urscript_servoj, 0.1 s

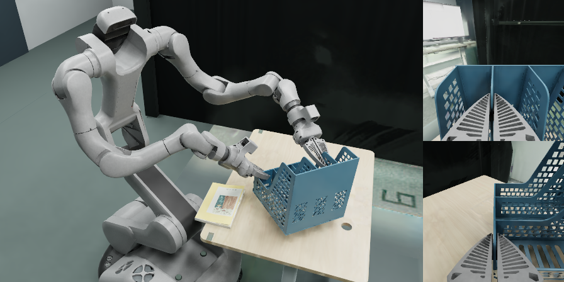R joints -49 -6 -50 -104 11 -61 13, 331 260 122, 37 67 -65, 88 -47 1, 7. L joints 57 29 -8 -105 -12 51 -39, 560 267 281, 80 -42 -42, -46 -89 0, 5. Base. Camera 956 -833 1136, -53 64 -56, 77 64 0
servoj([-0.8595, -0.0999, -0.8760, -1.8078, 0.1984, -1.0698, 0.2209]) # right
rq_move(240) # right
servoj([0.9979, 0.5092, -0.1457, -1.8253, -0.2147, 0.8859, -0.6885]) # left
rq_move(244) # left
set_base([0.000, 0.000, 0.0000])

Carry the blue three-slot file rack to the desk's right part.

rq_move(255) # right
rq_move(255) # left
set_base([0.000, -0.003, -0.0194])
